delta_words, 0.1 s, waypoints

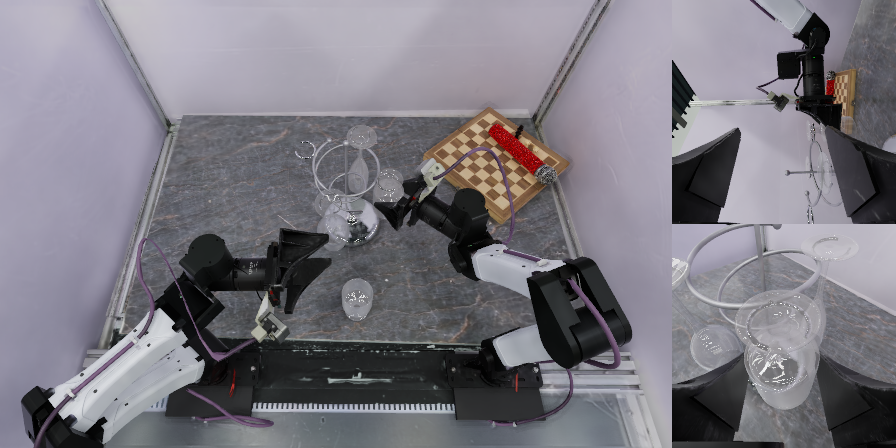R 98 762 510, -76 3 65, 65 1 76, 68. L -41 641 306, 100 0 0, 0 100 1, 90. Camera 952, -2 87 50, 100 3 0

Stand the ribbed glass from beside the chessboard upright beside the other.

R left 1 up 4 away 1 tipaway 1 cw 1 tipleft 1 close 12 L up 1 tipaway 1
